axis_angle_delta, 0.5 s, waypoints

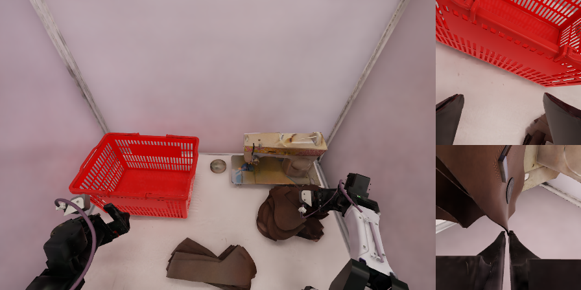R 346 -463 172, 65 6 -75, 76 0 66, 2. L 229 305 263, 92 11 -38, 23 -93 28, 87. Camera -68 -22 878, 71 -2 -71, -3 -100 0

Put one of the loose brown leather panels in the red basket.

right position: 0.4 -0.1 -0.4; rotation: -0.12 -0.69 -0.71 1.0; gripper: 2.6
left position: 0.0 0.0 0.0
